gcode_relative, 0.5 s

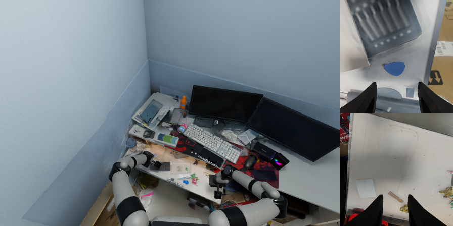R 326 -269 98, 0 -1 -100, 9 100 -1, 26. L 472 218 48, 9 21 -97, -93 37 0, 44. Camera -56 48 1259, 65 1 -76, 5 -100 3

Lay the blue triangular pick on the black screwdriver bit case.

T1 G91 G1 X0.0 Y0.0 Z0.0 A0.0 B0.0 C0.0 S27.1
T2 G91 G1 X1.2 Y1.0 Z-9.4 A-1.6 B0.6 C0.4 S45.4
